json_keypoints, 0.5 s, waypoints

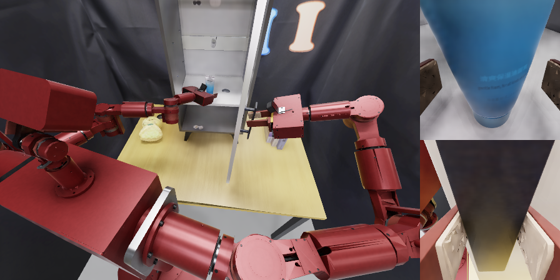R 403 -305 533, -7 93 -37, 100 8 0, 30. L 725 -47 366, 89 -30 -35, -31 -95 1, 74. Base. Head 0 46. Camera -19 -312 903, 61 21 -76, 34 -94 1
{"right": {"points": [411.5, -415.9, 577.7, 378.0, -306.8, 533.0, 428.3, -303.0, 533.1]}, "left": {"points": [618.5, -11.4, 408.0, 710.4, -91.6, 366.6, 740.0, -2.4, 366.0]}, "base": [0.0, 0.0, 0.000], "head": [0.001, 0.802]}

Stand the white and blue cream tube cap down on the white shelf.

{"right": {"points": [411.5, -415.8, 577.7, 393.1, -305.5, 533.0, 413.1, -303.9, 533.1]}, "left": {"points": [469.1, 56.8, 413.4, 564.5, -18.9, 371.4, 590.0, 71.5, 371.4]}, "base": [0.0, -0.1, 0.000]}
